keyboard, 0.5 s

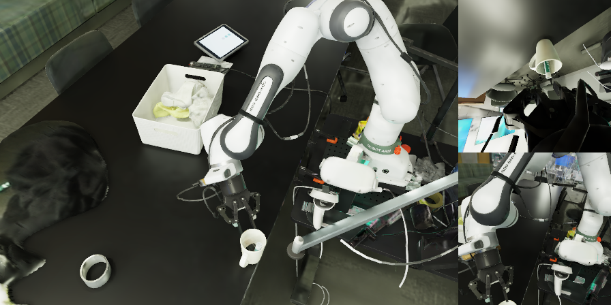R 54 954 548, 31 71 -63, 92 -5 39, 40. Camera 1126, 0 75 67, 100 0 0

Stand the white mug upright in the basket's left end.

> a10 f1 w2 i19 e31 l2 x1
